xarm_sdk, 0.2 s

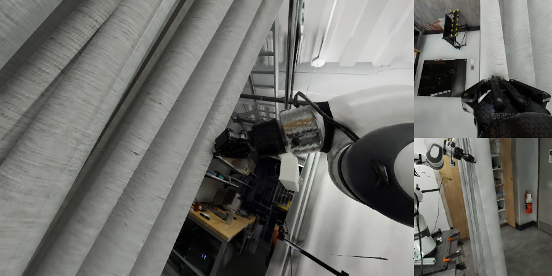R 458 178 535, 86 5 -51, -6 100 -1, 6. Camera 233 463 495, 65 -73 19, -73 -54 42
arm.set_servo_cartesian([458.5, 178.4, 535.1, -178.6, 59.5, -175.1])
arm.set_gripper_position(55)

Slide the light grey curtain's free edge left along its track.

arm.set_servo_cartesian([460.2, 179.7, 542.7, -179.9, 60.0, -177.2])
arm.set_gripper_position(0)
